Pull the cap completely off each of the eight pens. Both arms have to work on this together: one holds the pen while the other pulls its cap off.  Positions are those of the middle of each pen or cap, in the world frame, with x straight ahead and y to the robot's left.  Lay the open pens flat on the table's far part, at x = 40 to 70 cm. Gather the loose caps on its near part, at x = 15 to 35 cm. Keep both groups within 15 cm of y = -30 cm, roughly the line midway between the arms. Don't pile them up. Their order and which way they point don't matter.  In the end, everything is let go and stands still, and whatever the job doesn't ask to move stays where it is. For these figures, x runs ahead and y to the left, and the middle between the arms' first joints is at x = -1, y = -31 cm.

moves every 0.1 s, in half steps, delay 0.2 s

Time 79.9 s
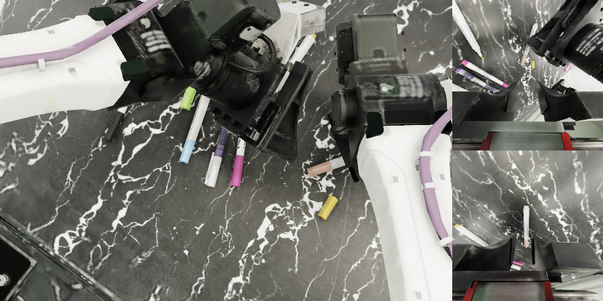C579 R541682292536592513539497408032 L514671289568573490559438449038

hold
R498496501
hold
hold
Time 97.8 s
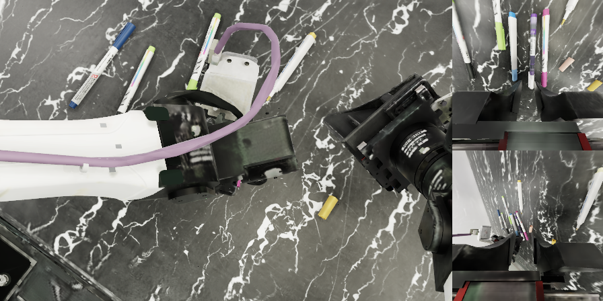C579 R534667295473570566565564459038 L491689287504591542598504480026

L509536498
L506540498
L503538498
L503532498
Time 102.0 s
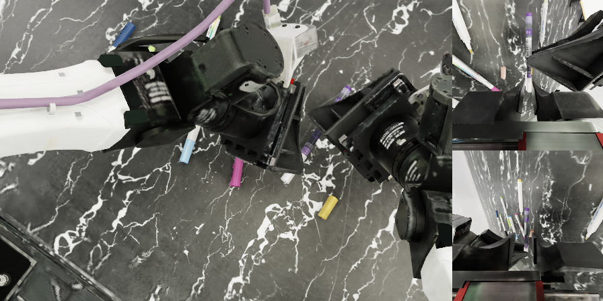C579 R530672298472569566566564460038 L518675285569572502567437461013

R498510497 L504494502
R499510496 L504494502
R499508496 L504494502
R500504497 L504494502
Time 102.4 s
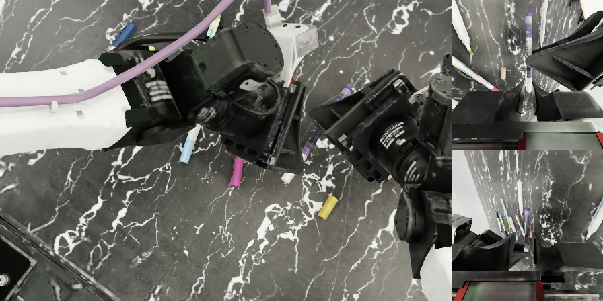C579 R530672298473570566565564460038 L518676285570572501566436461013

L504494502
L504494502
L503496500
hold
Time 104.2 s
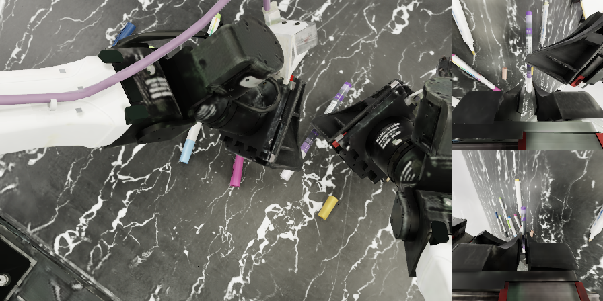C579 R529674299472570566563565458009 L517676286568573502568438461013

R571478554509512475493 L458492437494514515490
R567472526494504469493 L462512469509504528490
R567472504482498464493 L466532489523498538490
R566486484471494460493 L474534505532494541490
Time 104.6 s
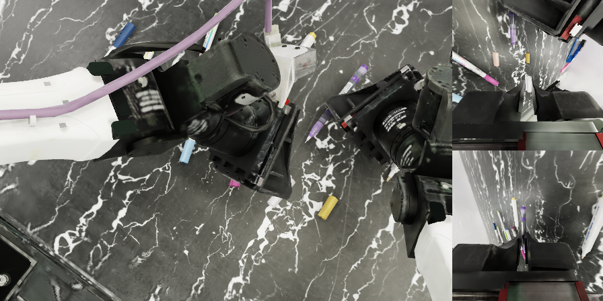C579 R535677306483568571565562456009 L513673277565575492566438458013

R567510465459494458493 L477540516539492543490
R567524452453494456493 L470554516540492547490
R566532448450494456493 L464558516542492551490
R565532446450494456493 L462556517542492551490
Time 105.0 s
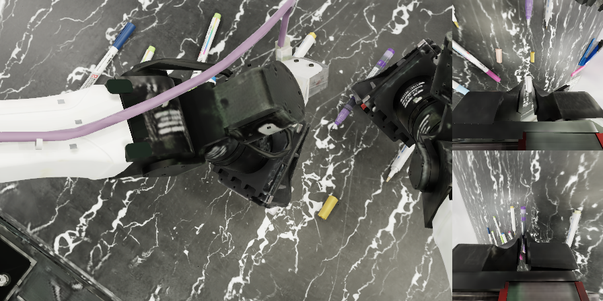C579 R541672309492574567574550454009 L514674275557582501573450453013

R557538453451496457493 L464550518544492549490
R548540457452496459493 L464546518544492547490
R539532462461498467493 L462536520535494538490
R524528469469496474493 L461534518529494533490
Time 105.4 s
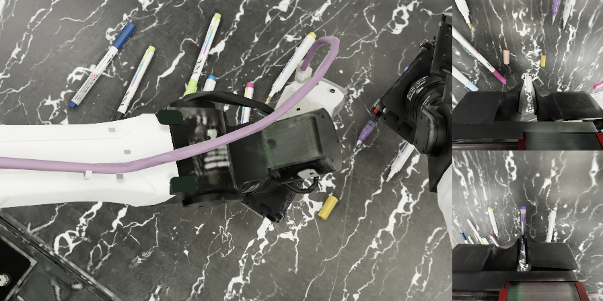C579 R549677305507587549582523447009 L514681275539590520581477446013

R515518473475496479493 L462530520522494528490
R515512483481496482493 L467530516519494524490
R514508489485498484493 L470528511516494520490
R514504489487498487493 L472524507512496519490
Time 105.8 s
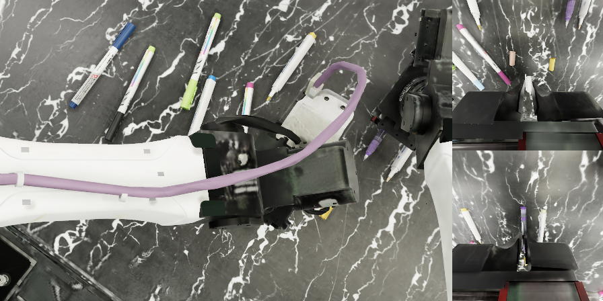C579 R551683302516592537584507446009 L512685277529591531583492445013

R511504489491498489493 L475522507510496515490
R511502491493498491493 L476524509508494514490
R509504493494498492493 L475526507507494512490
R508506494494496492493 L477526506506494511490
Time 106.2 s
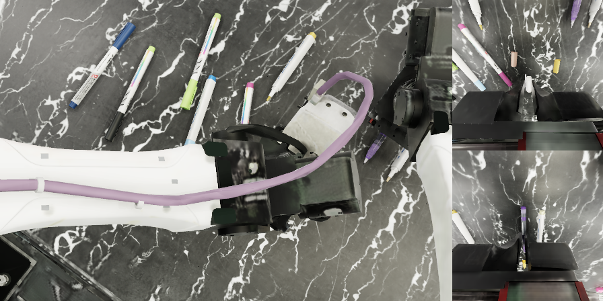C579 R552686302519592533584502446009 L511688277526590534583497444013

R508506494495496494493 L478522505505496509490
R506502495495496494493 L478518505505496509490
R506498495497498492493 L478518505505496509490
R508498494495498494493 L478518505505496509490
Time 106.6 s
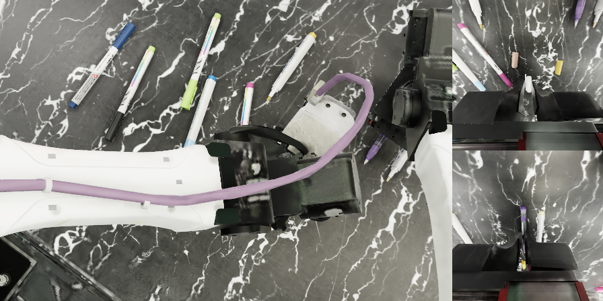C579 R552687302519593533584502446009 L511689277525591535583499445013

R508498494495498494493 L478518505505496509490
R508498494495498494493 L477518503505496509490
R506498495496498495493 L478516502503496508490
R505498496 L482512499502498506490
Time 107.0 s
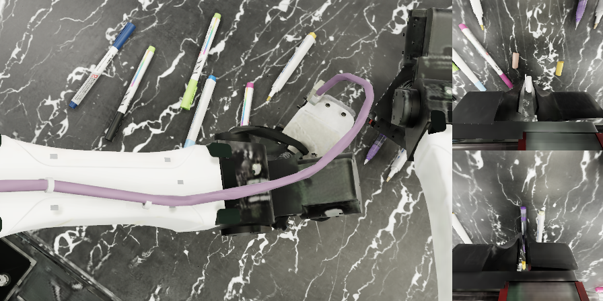C579 R552687302520592533584501446009 L511689278524590536584500445013

R503496498 L487508500
R502494499 L493502501
R500496500 L494502499
L496500498
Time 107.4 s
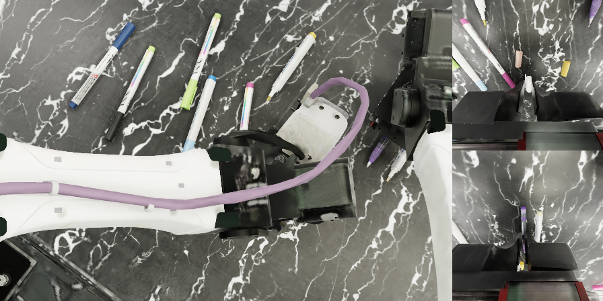C579 R553687301522593531584498446009 L509691278522590537584502446013

hold
hold
hold
R498498501500500500514 L500498500498500501514
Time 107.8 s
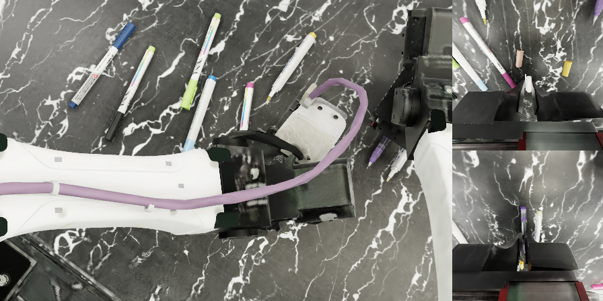C579 R553687301522593531585498447009 L509691278521590537584503446013

R498498501500500500514 L500498500498500501509
R498498501500500500512 L502498499500500500508
L503498500
L504498499
L504498499
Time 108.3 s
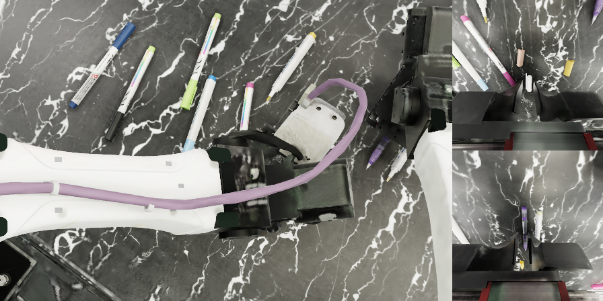C579 R553687301522592531585498447022 L508691278520591537584503446022

L504498499
R499464498 L504472499
R499428498 L506448501
R493398491504500505500 L504420505499496498500
R487384480506500508500 L507398509499490496500
R469402461512500521500 L499410531501478494500
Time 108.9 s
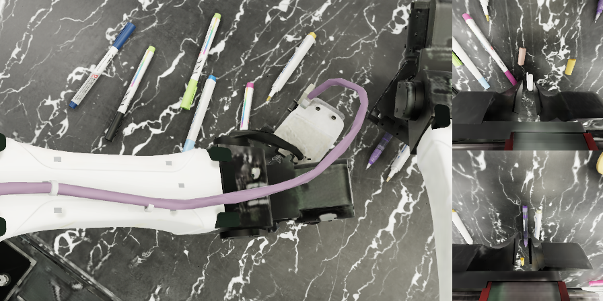C579 R553682302522592531585498447022 L507690278518591537584505446022

R452404459522500531500 L487428551501470494500
R438418460532500541500 L476454570502462496511
R430436466539502546500 L473470585502458496511
R426458477541504549517 L478478586503456495508
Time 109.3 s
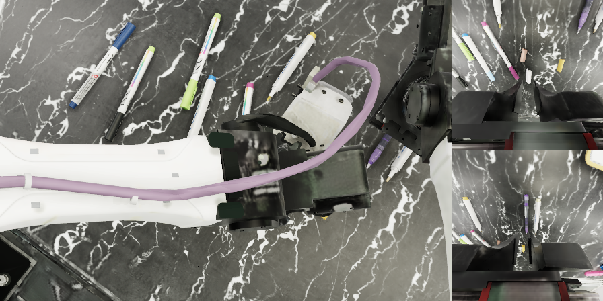C579 R550674298517593532585502448022 L509682279517591537587504451022

R423470487542504551517 L483482582502458493500
R425470493544504549513 L489490573502462493500
R430464499544504547500 L492498565502466493500
R442458507541502539500 L496500549503474495500
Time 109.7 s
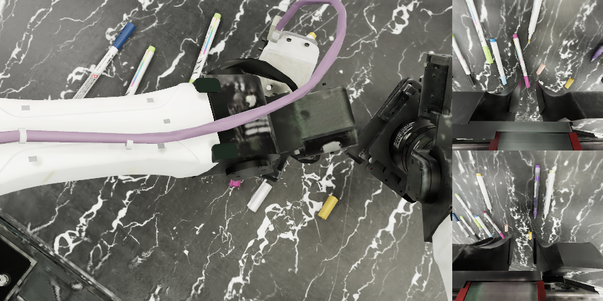C579 R540671288498591542582526448038 L504681292507592540596505472032

R449454512538502536500 L500508536503482498500
R453456512535502531500 L503512526503488498500
R457462503529500528500 L505512522503490498500
R462462500527500525500 L505510522502492496500
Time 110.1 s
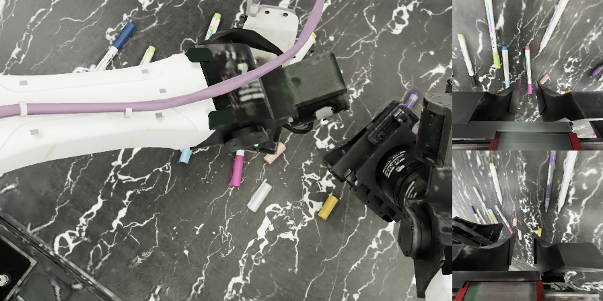C579 R534671285486584553575544450038 L502683297502591540599505484032

R468462505525498521500 L506508521503492495500
R470462504523498520500 L506510521503494495500
R470464501522498518500 L505516516503496498500
R469468496522498518500 L501520514
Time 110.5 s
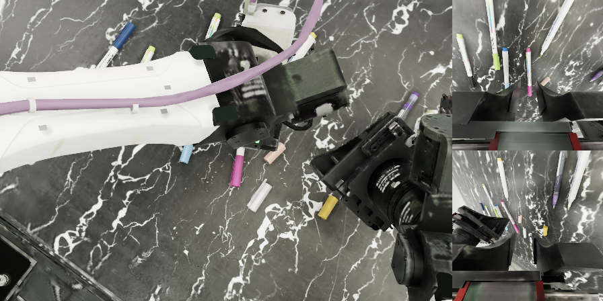C579 R530671284480579558571553453038 L502684298502591540599504486032

R469466496519498518500 L498522514
R476466501520498515500 L497516512
R481464505517498512500 L497512512
R485468504516498510500 L496510514
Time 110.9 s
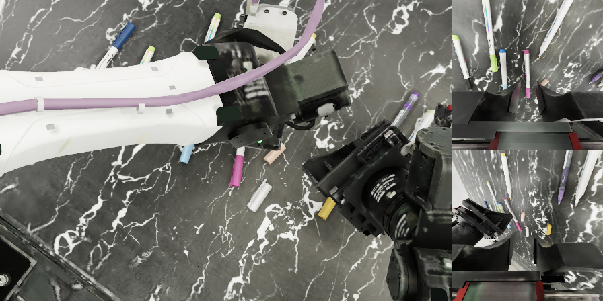C579 R528671283476576561568558454038 L503685299502591541599504486032

R486468501513498510500 L494510512
R487470500512498509500 L494510512
R488472497512498509500 L496508511
R490474500511498507500 L499506508
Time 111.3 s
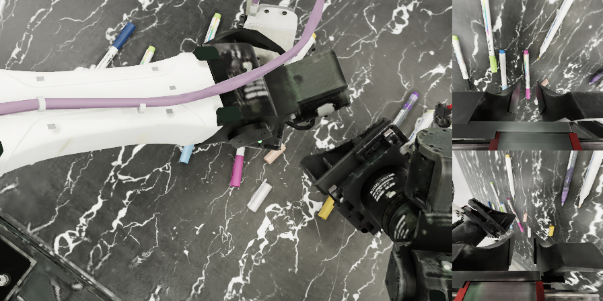C579 R527671283475574563567560456038 L503686299502591541599503487032

R494480502508498504500 L501502504
R497492502
hold
R502506499
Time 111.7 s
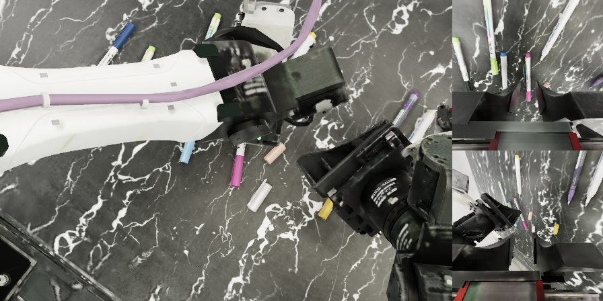C579 R526667283473570566565564459038 L503687300502591542599504488032

R502506499
R502504499
R502504499
R502504499
R502504499
R502504499
R502504499
R502504499
R502504499 L496512495
R502504499 L494524492500498500500
R502504499 L495532494
R502504499 L502528496
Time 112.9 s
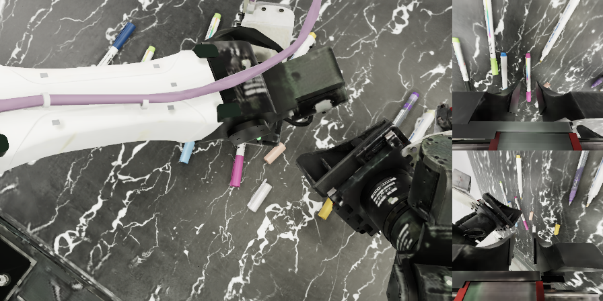C579 R526667283472569566565564460038 L502687300501591541599504488032

L510526500
L512526499
L509526498
L509534498
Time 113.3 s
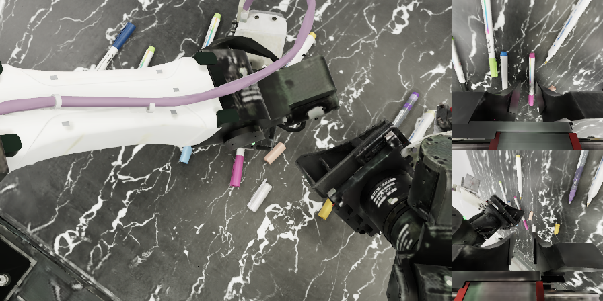C579 R526667283472570566565564460038 L501691300500591541599505489032

L510534500
L510534500
L510532500500500497468
L510534500500500497468
L503532498500500500480
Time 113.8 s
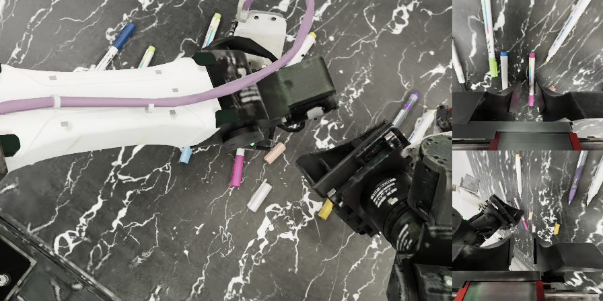C579 R526667283472570566565564459038 L502691300501591541599504489026

L493532495499500506492
L492532496499500506492
L492532496499500506492
L492502496
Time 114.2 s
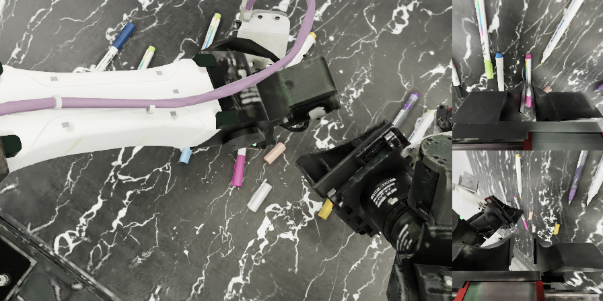C579 R526667283472570566565564459038 L503691300504591542599501489009

L492472496
L492460496
L493430495498502501492
L498402497498504494492
L507392499499506488492
L520386500497514474492
L532386498495522461492
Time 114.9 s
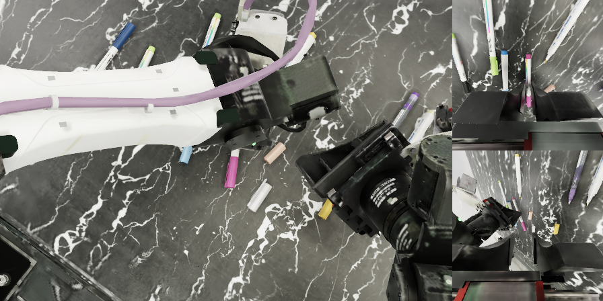C579 R526667283472570566565564459038 L501689299500591541599505489009

L546406494490530452492
L561426490489536447492
L573450486485538446492
L584460484484540444492
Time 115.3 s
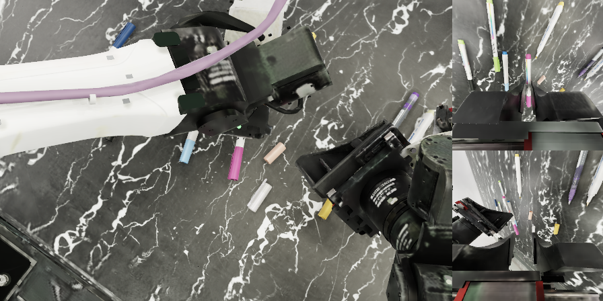C579 R526667283472570566565564459038 L503679300515591539598491484009

L589460483483540442492
L593456485483542440492
L596454486482542438492
L593460483481542441492
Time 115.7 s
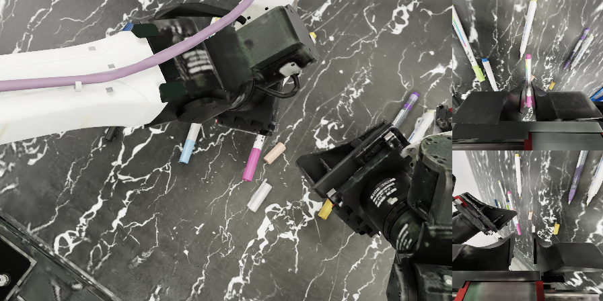C579 R526667283472570566565564459038 L511679299536589528592471474009

L575466482486534453492
R492508506 L562470482487532461492
R487516510 L551468480491528466492
R484520512 L549464484492526468492
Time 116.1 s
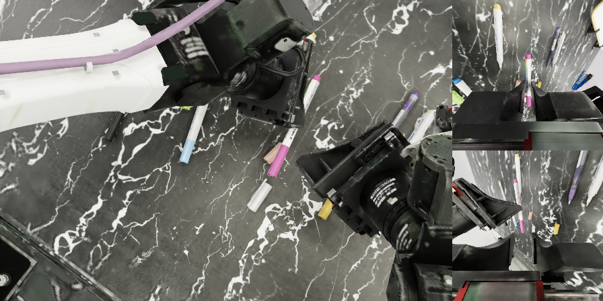C579 R526667283472570566565564459038 L519678300555582516581452468009

R481518515 L543466489494522469492
R484506512 L534466491496520475492
R486504514 L527466492497516480492
R487506513 L521466491499514483492
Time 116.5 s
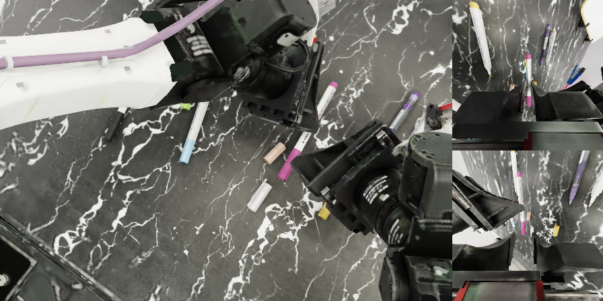C579 R524671284472571564566563459038 L524679298564577508574442465009

R484510512 L519466492500512484492
R483514511 L518468494502512486492
R485510510 L517468492500512487492
R488506507 L513472494501510489492
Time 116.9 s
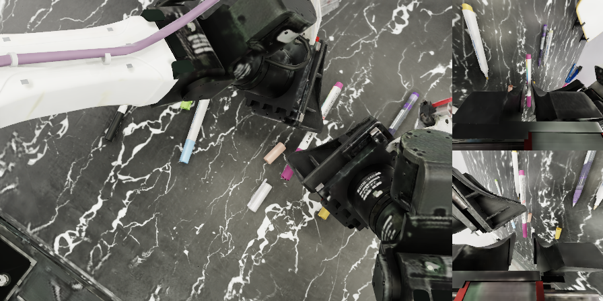C579 R523672285472571565566563459038 L525678298566575506572440464009

R492502506 L513474497503508490492
R492502503 L511476501502504493492
R494502502 L510480503503502495492
R494502502 L508480504
